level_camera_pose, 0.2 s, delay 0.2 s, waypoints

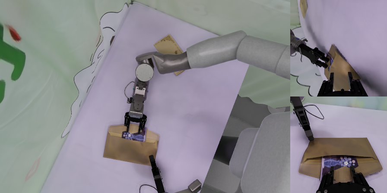R -46 923 -2, -17 49 -86, -98 -1 19, 39. L 31 902 -127, -23 58 78, 15 82 -56, 35. Camera 939, 0 99 15, 100 0 0
R488731250483549414402499519039 L508725218477558578515582444035

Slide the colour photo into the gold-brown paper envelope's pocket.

R489731245485550415402500517040 L508726218478559578516581444036
